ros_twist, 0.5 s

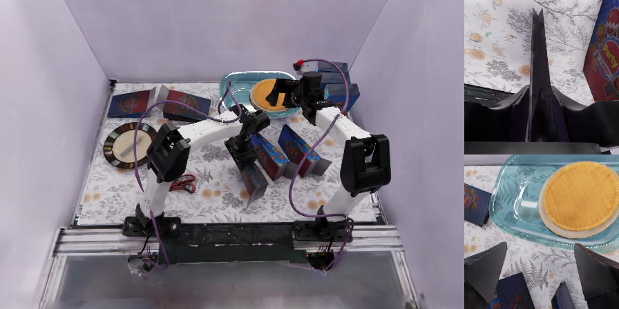R 465 -149 192, 79 41 -46, 29 -91 -31, 91. L 211 -22 98, 0 -1 -100, 45 -89 1, 29. Camera -220 27 942, 49 0 -87, 2 -100 1

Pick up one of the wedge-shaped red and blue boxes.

right_twist: {linear: {x: 0.000, y: 0.000, z: 0.000}, angular: {x: 0.00, y: 0.00, z: 0.00}}
right_gripper: {position: 0.091}
left_twist: {linear: {x: 0.002, y: 0.091, z: 0.047}, angular: {x: 0.05, y: -0.39, z: -0.45}}
left_gripper: {position: 0.000}
